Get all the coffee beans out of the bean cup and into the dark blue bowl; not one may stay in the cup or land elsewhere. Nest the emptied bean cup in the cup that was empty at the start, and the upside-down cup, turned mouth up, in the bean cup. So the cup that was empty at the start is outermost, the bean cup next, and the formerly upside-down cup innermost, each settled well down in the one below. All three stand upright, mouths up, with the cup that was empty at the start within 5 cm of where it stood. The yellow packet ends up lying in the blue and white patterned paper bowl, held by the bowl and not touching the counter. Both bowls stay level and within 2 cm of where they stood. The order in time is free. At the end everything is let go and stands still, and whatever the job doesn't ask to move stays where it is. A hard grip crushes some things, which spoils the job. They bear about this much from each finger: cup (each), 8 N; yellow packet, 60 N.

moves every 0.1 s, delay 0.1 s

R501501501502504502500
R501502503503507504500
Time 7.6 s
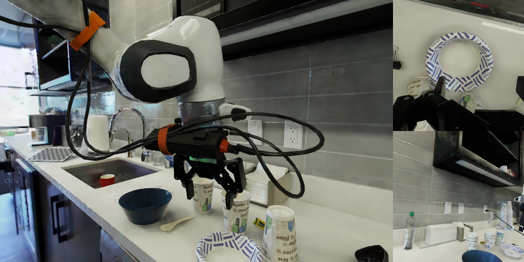C506 R509552350509598516413500550083e406444287

R503506507508518511500
R505508511512526516500
R509511514515536523500
R511512518517542528500
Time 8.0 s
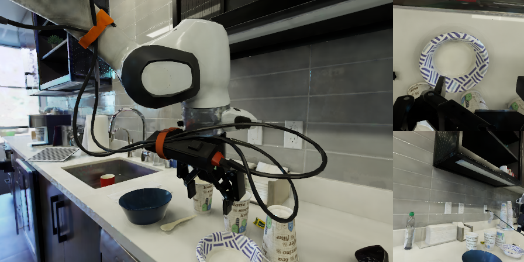C506 R509554352503597524424487564083e408444289

R513513521517545531500
R514513523517546532500
R514513523517546533500
R514512523518546533500
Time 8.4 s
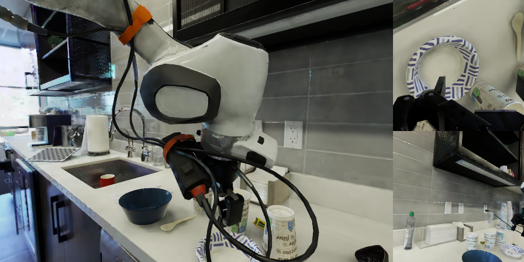C506 R511558357491589544468455583083e416445295

R514512523518546534500
R514511522518546534500
R514511521518546535500
R513511520519545535500
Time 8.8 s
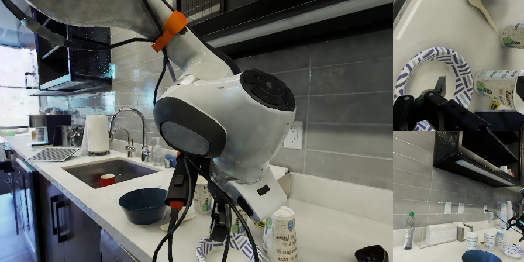C506 R514562363490575566525438574083e423446301

R512511519520545535500
R510512517521545535500
R510512515522545535500
R509511515523545535500
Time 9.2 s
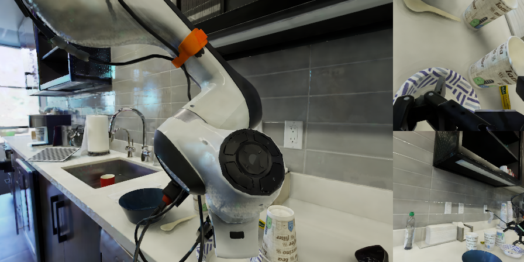C506 R517566369503558581573444538083e429448306

R509511515524544535500
R508511516524544535500
R507510516523540532500
R506509515522537529500
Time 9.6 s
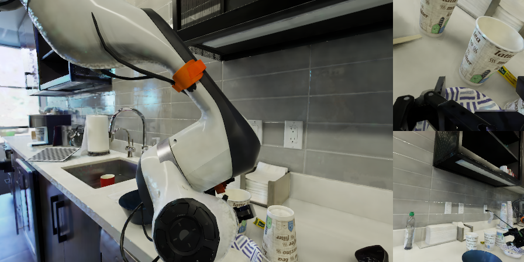C506 R521570374526542587594470487083e431449310

R504507512518528523500
R503505509514520517500
R502502505509512511500
R502499503505507507500
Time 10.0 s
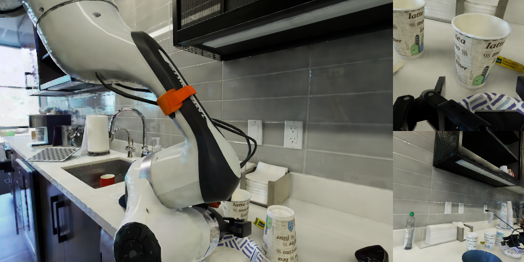C506 R522573377541536584591493459083e432450313

R501498503503503504500
R500498503502502503500
R499498503502502502500
R499498503502502502500
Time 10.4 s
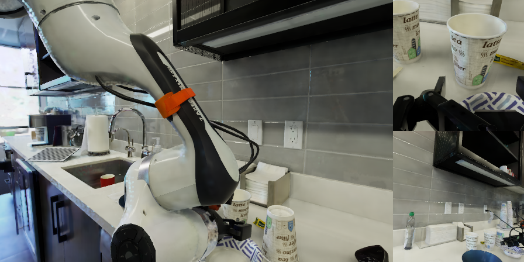C506 R522573377544535583589498454083e432450313

R499498503
R498499502
hold
hold
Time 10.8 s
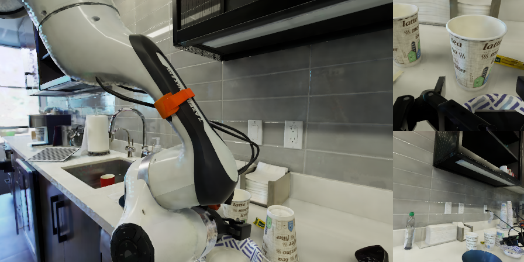C506 R522573378544535583588500453083e432450313

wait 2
R501500502
R503501505
R507505512
R511509518
R515513522
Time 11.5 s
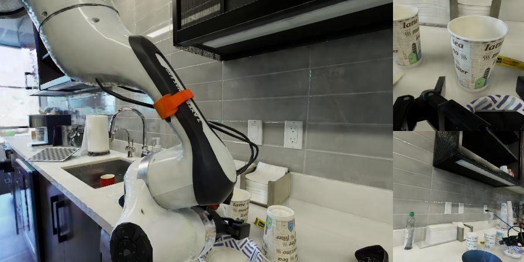C506 R522573379545534583588501452083e432450314

R518516524
R518517523
R518516522
R518514520
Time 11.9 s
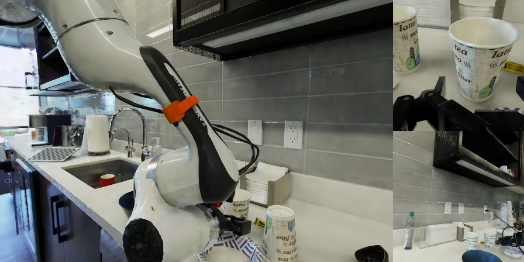C506 R524574384545534583588501452083e434452318

R517512519
R517510518
R516508517
R515508516
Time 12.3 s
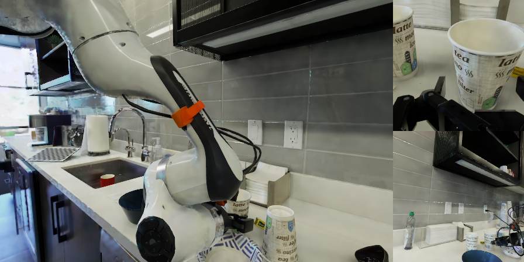C506 R527576390544533583588501453083e437455322

R515508516
R514508513
R513509511
R511509507
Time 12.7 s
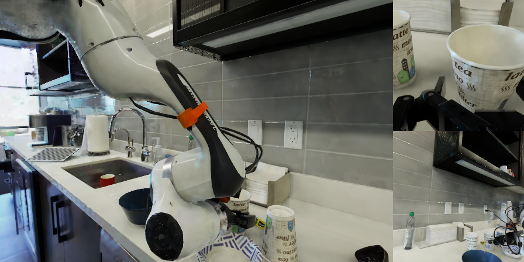C506 R529576395544532584588501453083e438456325

R509509504
R508509502497500500494
R507508501497500500494
R506500501498500500495
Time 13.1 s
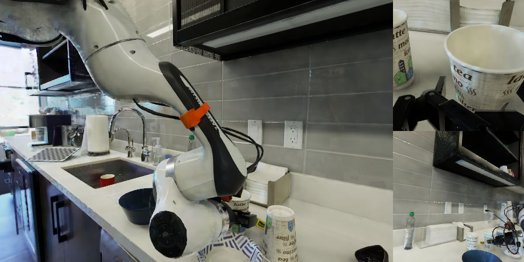C506 R530576396544533583588501453082e439457326

R504492502
R502472501
R499454500
R490434500501497501500
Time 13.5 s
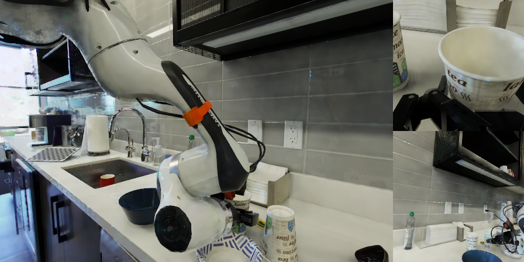C506 R533576396545535582588500452077e439457327

R481420500502495502500
R460427501505491505500
R441439502507488508500
R417459503508484511500
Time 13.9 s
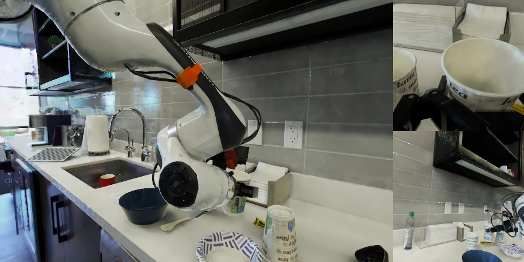C506 R531557399540534585590504456077e430450316

R401473504508482513500
R391480506509480515500
R387482508509479515500
R386485508509479515500
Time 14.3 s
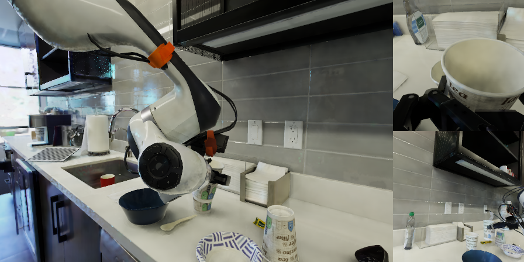C506 R511550402524534591594516469077e421446306

R386487507508479516500
R386490507507479516500
R387493507506479517500
R389497507505479517500
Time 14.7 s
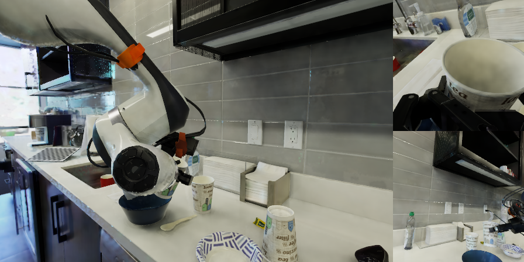C506 R478549406498531595594534490077e413444297

R391500506504478518500
R404503504503480517500
R416505502502481515500
R437503500502485512500
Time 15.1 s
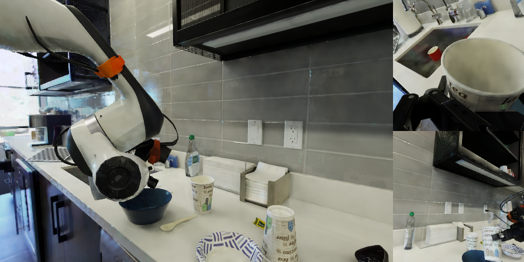C506 R450551410476527593587549508077e410444294

R454503499501488509500
R470501497501492506500
R480499497502494504500
R485497496502495503500
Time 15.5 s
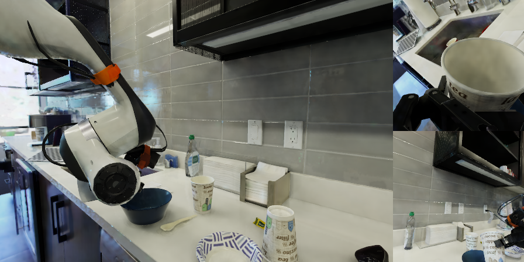C506 R439553410466526591582555515077e411444295

R486496496502496503500
R487496496502496503500
R488496496502496502500
R490497496502497502500
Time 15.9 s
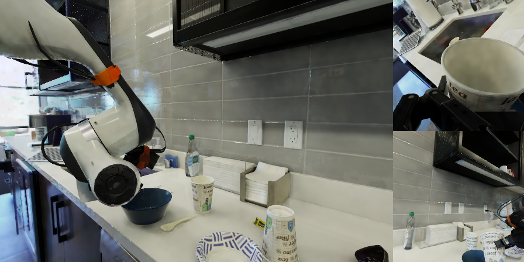C506 R437553410464525590581557517077e411444296

R494498496
R498498497
R501498497
R502498498
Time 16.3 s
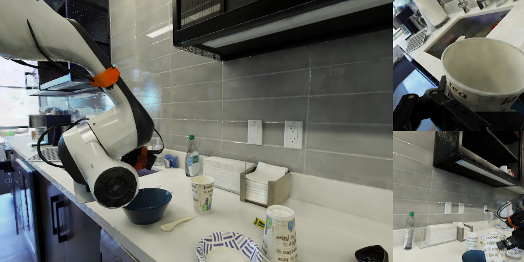C506 R435553410461523589579558519077e411444295

R502498499
R501498499
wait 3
R500501499499499502500
R499504498497499504500
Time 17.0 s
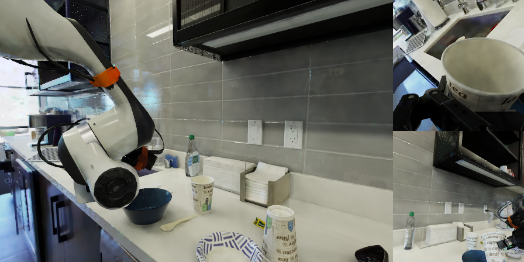C506 R435552409462523590579558519077e411444295

R499508499495498514500
R500510500494498523500
R502511501492498531500
R506512503491498536500
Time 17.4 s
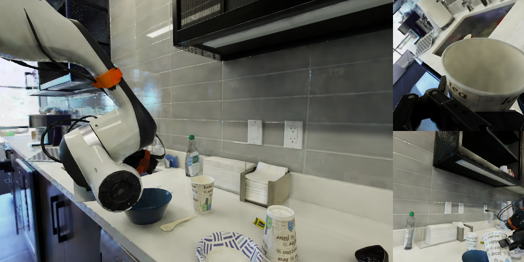C506 R434552408457520588570569518077e412444297

R510509506490498538500
R513506508490498539500
R515503509490497539500
R516501509490497539500
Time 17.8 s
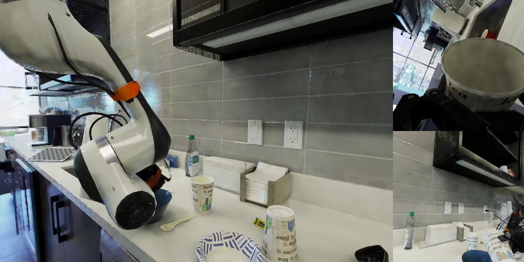C506 R435551407451508587537592513077e418445305

R517502508490497536500
R517503508491497534500
R516505508492497529500
R516506508493497526500
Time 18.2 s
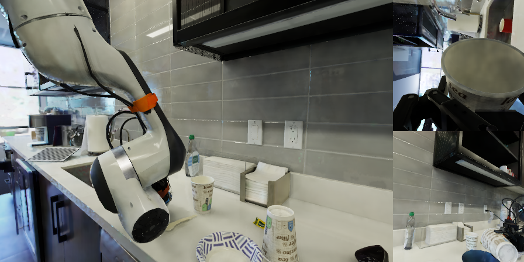C506 R438548408448496586500600505077e424447313

R515507508494497523500
R516507509494498522500
R516508509494498521500
R517508510495499521500
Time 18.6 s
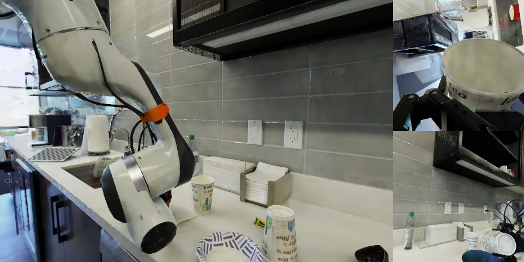C506 R440547408448489585478598499077e428450318

R518508511495499521500
R518509511495500522500
R517510511496500519500
R515510511496500516500
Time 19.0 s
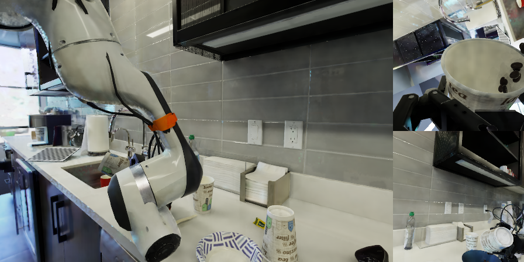C506 R444547408450481585455589493077e432453322

R511510511498500510500
R509510511499500505500
R506509511
R506508511
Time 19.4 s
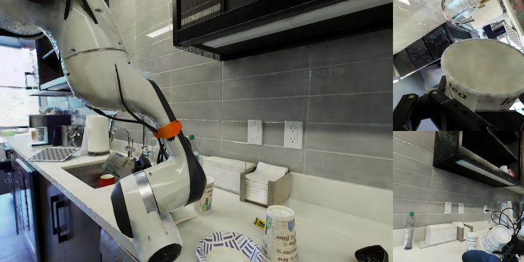C506 R446547408452478585445583491077e434454325

R505508511
R505507510
R502506508501501495500
R499504505501501491500
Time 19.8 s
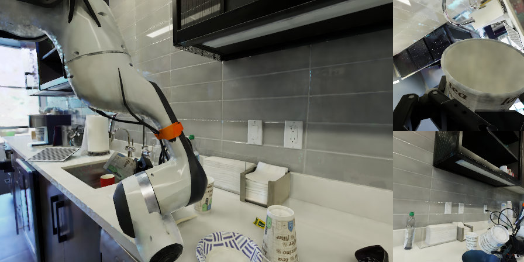C506 R447548410452478585445583491077e435455326

R492497501504501478500
R486493499506502466500
R483484498509501451500
R481474497512501440500
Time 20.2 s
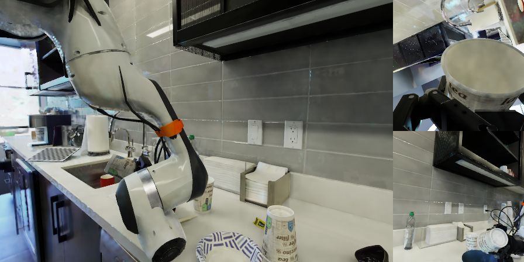C506 R447549411450482585461592496077e433454324

R496465500514499438500
R512461501516498439500
R536463506517496444500
R556468511517493447500
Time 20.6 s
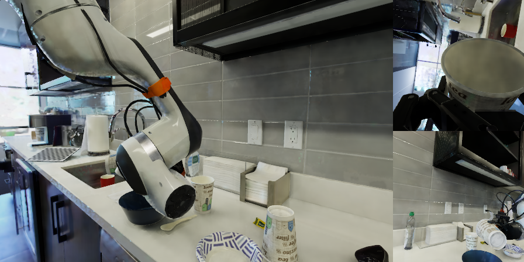C506 R447542413445498584511599509077e425448313

R572477516517491449500
R583486519517489450500
R587498522517487451500
R587506524517484452500
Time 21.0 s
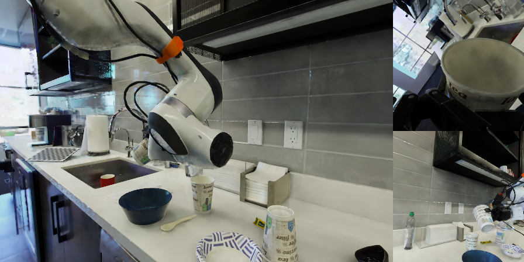C506 R465529417443511581556578529077e424447310

R582518523518481454500
R579527522518479454500
R566534518516480459500
R554538514514481463500
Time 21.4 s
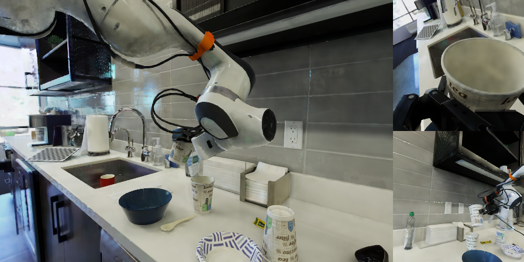C506 R491529425441524577580532551077e437456324

R537532509511484472500
R524525505508487479500
R514515502504491487500
R508507499502493492500
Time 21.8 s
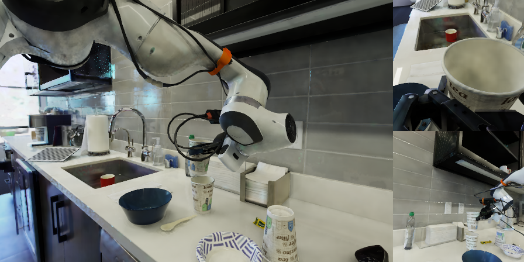C506 R502539428439532573577505563077e446465333

R504502497501495495500
R503500496500496496500
R502500495500497497500
R501501495500498498500
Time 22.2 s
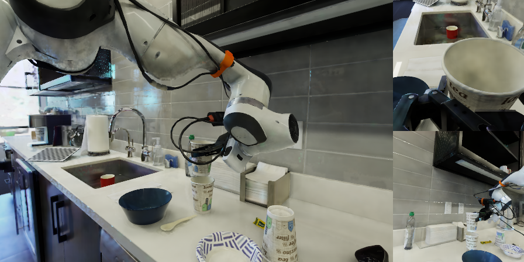C506 R503539429438533571575501566077e448467334

R501501496
R501502498
hold
hold
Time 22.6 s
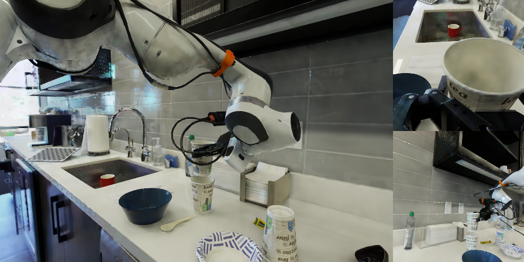C506 R504540428437534570575500567077e448467334

hold
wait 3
R500504500
R500509499500500499500
R500518499
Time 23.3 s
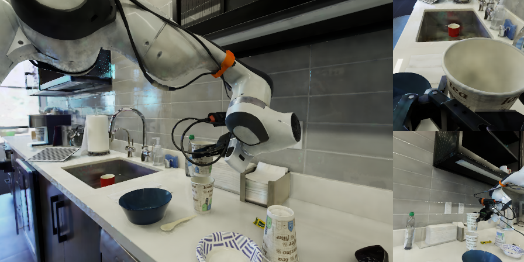C506 R504540428437534570574500567077e449467334

R500525499501500499500
R501530500
R501533500
R502532501
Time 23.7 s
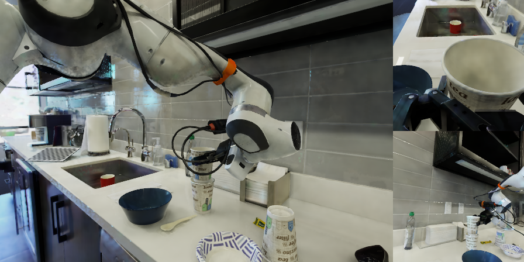C506 R504545427436534569573499568077e450469336

R502531503
R503525504
R504521505
R505513506501503499506
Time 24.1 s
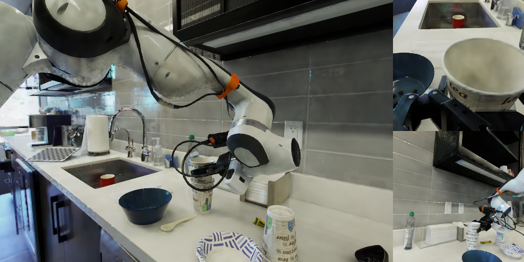C506 R503556426435534568572500569077e452473338

R505506506501503499506
R506501507501503499505
R506499507501503499500
R507500505498504496500
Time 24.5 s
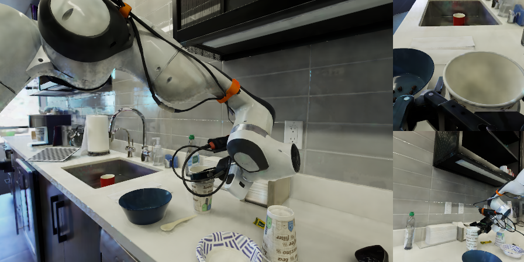C506 R503558426435534568572499569083e453474339

R507502504494504494500
R507503500487503488500
R504503497480502483500
R503500495475502480500
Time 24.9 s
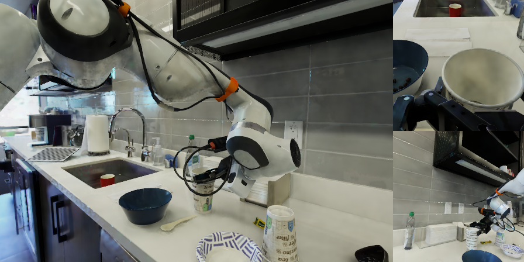C506 R506561426439543567573498568083e452473339

R503499494473503478500
R502499491473503478500
R501500488474504479500
R501502485475504480500
